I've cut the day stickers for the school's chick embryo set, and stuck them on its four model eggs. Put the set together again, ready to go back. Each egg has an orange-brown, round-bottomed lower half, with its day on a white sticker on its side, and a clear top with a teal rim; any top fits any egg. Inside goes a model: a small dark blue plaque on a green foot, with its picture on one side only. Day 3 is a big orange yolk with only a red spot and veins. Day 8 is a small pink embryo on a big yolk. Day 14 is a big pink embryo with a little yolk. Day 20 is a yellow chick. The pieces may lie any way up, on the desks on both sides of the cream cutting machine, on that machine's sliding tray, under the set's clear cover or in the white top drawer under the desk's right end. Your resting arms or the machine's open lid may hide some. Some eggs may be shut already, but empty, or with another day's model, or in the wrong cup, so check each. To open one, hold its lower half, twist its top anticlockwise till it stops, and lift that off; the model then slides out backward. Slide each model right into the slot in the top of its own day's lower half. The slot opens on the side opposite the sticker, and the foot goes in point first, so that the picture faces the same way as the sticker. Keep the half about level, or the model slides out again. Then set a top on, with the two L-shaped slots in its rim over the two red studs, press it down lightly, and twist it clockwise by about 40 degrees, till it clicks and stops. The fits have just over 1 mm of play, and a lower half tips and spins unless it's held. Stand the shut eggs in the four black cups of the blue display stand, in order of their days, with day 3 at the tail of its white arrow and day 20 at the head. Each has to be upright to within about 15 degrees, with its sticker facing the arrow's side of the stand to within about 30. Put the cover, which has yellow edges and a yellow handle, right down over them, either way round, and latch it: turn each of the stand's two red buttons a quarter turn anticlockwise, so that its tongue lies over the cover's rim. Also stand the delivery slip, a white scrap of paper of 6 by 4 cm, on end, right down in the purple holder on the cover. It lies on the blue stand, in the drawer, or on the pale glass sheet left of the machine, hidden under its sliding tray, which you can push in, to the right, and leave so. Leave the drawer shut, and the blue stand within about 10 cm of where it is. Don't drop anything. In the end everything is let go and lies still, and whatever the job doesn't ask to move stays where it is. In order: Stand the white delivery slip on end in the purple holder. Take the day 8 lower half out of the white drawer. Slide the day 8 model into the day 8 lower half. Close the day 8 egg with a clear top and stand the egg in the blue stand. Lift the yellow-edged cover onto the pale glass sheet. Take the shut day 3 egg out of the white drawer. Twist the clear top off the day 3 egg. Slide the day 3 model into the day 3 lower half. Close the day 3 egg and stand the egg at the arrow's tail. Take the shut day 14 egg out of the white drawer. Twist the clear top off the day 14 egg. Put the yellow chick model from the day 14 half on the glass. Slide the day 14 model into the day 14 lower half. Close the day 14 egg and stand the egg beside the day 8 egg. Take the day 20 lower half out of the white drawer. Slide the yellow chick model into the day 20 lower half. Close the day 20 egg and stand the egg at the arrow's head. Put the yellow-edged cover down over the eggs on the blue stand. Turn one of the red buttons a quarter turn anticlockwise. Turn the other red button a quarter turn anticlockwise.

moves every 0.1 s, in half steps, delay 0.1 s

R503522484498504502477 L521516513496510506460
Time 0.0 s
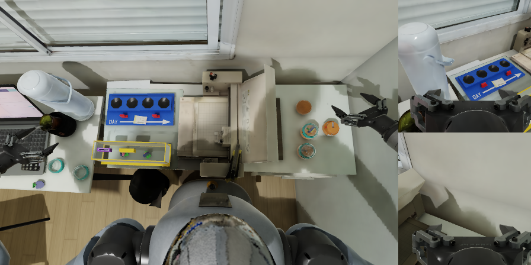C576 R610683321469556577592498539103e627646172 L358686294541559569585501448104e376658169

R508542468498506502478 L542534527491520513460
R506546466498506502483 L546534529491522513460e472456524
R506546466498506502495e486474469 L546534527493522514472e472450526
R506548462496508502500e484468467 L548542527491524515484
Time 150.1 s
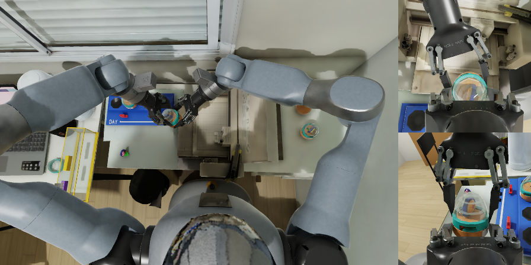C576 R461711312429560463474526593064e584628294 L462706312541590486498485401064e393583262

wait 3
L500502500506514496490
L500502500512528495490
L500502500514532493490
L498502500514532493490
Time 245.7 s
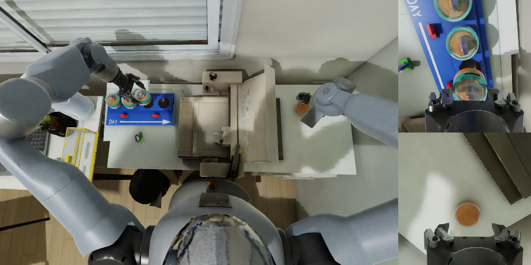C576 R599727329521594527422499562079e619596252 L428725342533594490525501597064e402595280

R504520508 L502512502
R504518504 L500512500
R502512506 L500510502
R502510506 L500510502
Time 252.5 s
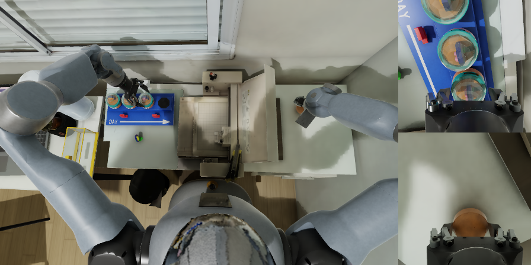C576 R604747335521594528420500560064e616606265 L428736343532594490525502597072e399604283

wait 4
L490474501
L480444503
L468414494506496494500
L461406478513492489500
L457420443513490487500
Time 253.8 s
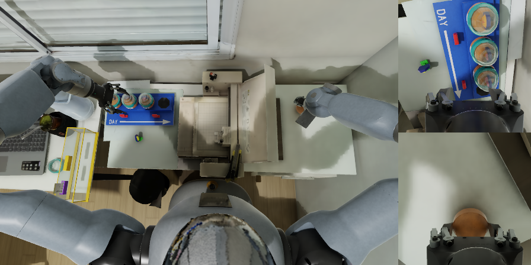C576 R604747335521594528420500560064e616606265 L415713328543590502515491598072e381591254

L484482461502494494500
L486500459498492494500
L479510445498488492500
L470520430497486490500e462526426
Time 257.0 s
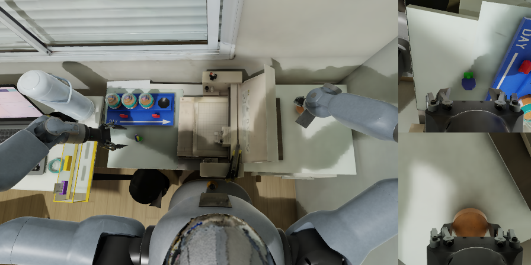C576 R604747335521594528420500560064e616606265 L410735300557581509485499599069e364608231

L512530497498500492483
L510522499498500498495
L512520503
L514520501
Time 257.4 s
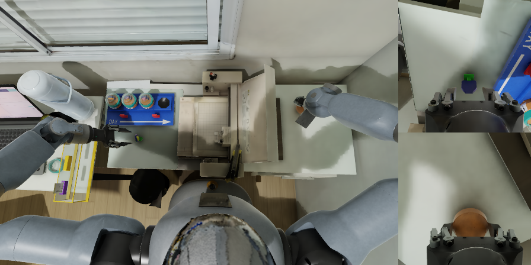C576 R604747335521594528420500560064e616606265 L413740301560580509485500599049e362615231

L512518497
L510514497
L510512499
L510512497
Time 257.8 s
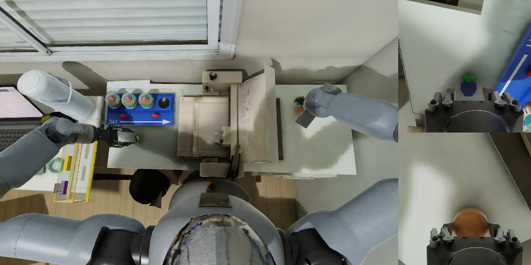C576 R604747335521594528420500560064e616606265 L415743301560580509485500599049e362617233

L510512497
L508512496
L506508498
L502504498
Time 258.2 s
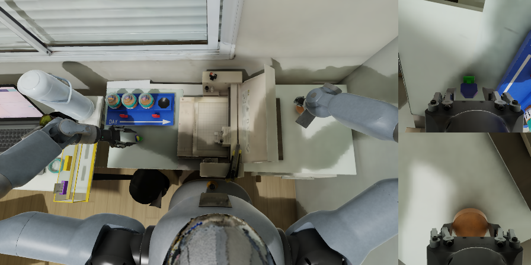C576 R604747335521594528420500560064e616606265 L416745301560579509485501599049e362618234

hold
hold
hold
L500500498500500500460
L500500498500500500460
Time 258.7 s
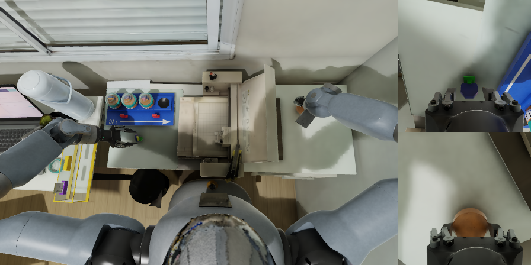C576 R604747335521594528420500560064e616606265 L416745301560580508485501599044e362618234

L500502498500500500461
L500502496500500500470
L500502498500500500470
L500502498500500500470
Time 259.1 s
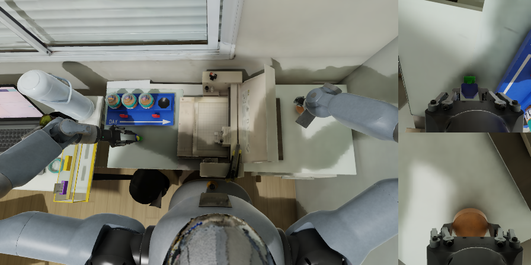C576 R604747335521594528420500560064e616606265 L416745301560580509485500599031e362618234

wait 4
R498468498 L500484498
R496434498500500502490 L500468498
R482420501506500508490 L504460502498498496490
R472426498509500515490 L504462504498496494490
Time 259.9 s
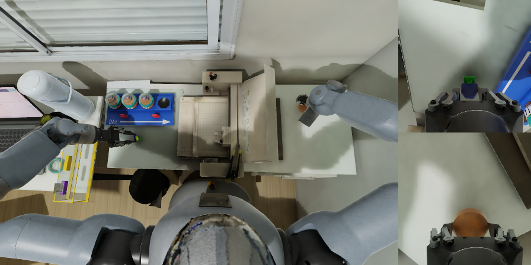C576 R603737335519594529420497560064e618602259 L417740301561579508485501599031e362616232

R466432492509500517490 L500464502496494494490
R478452497507500510490 L502474502
R474454496507500508490 L502476502496494496490
R467446490507500512490 L506474500494492492490
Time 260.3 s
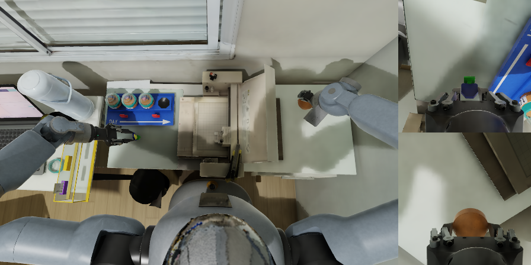C576 R598727334511594533421487561064e623599247 L417735301563577509481505598031e362614229

R458432491509498517490 L504470502494490492490
R472454494505500510490 L500478502496492494490
R472456494505500510490 L502478500494494494490
R464446492507500512490 L506476500493492492490
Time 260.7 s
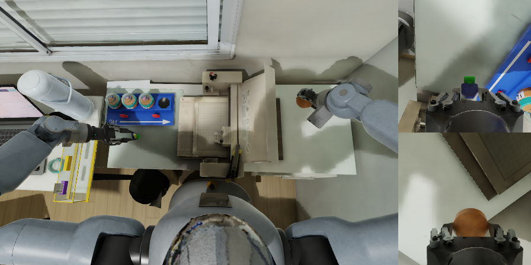C576 R592718333503593537423478560064e627599238 L418731300567574509476509597031e362612228

R458434493509500515490 L504472504493490492490
R470454496505500510490e519522459 L500482502496492496490
R472456496505500510490e519526459 L500482502496492496490e506482502
R464444494507500514490 L506476500493490492490
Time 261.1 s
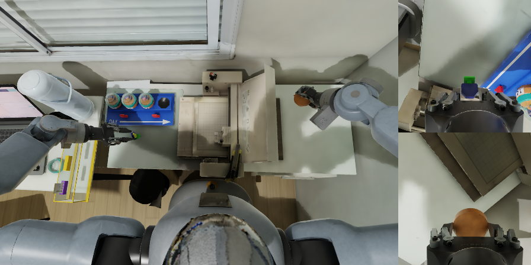C576 R586708331495591541425470559064e630602229 L419727300570571510471515594031e363610228

R456432493509498517490 L508474500491490489490
R470456496507498510490 L504484500494494494490
R470456496507500510490 L500484502496494496490
R462448492505500512490 L502478502492490494490
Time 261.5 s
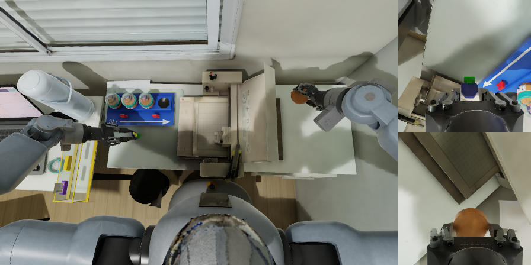C576 R579697330487588545429460557064e633607221 L421723300573567511466522592031e363608228

R454434493507500514490 L506474502491490491490
R468456496505500510490 L504484500494494494490
R466458498507498510490 L502484500494494494490
R458450493507500512490 L502480500492490494490
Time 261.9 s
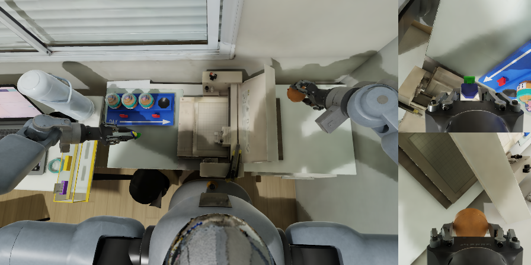C576 R572688329479585548433452556064e635612216 L422719300576564512462529588031e364607227

R448440493507500516490 L502476502492488494490
R464458496505498510490 L502484500494494494490
R464462498505498510490 L504484500492494494490
R452456497505500514490 L502480504493490492490e506488504
